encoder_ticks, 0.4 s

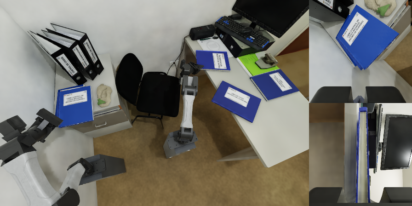R joints -23 164 107 56 44 -90, 512 -689 11, 38 -92 -1, 2 0 100, 16. L joints 19 56 72 -68 9 71, 215 393 253, 63 5 -77, -63 -55 -55, 0. Camera -92 -87 906, 41 -12 -91, -29 -96 0
1784,3911,3265,2686,2552,1019,16,2259,2681,2867,1275,2147,2852,0

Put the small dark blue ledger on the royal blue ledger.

1795,3797,3162,2695,2560,995,0,2259,2681,2867,1275,2147,2852,0
